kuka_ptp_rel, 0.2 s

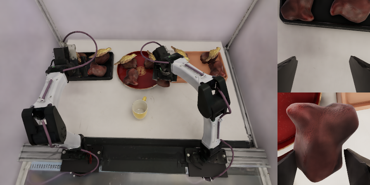R joints 31 113 93 -48 18 33, 392 -110 101, 45 -8 -89, -12 -99 3, 74. L joints 7 82 64 -26 -2 0, 376 361 168, 68 11 -73, 15 -99 0, 86. Camera -179 12 939, 50 2 -87, 3 -100 -1

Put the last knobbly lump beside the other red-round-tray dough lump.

R: PTP_REL {A1 1.69, A2 6.19, A3 8.97, A4 -3.19, A5 -0.25, A6 -0.51}
R: GRIP(33.2)
L: GRIP(86.6)
